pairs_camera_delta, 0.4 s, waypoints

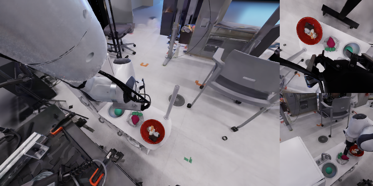R -46 106 620, 7 67 74, -99 -7 15, 87. Camera 719, -5 -63 -77

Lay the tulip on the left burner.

position x=+1 y=+0 z=+2 rotation rx=+0.0 ry=+0.2 rz=+0.0 grip=+1
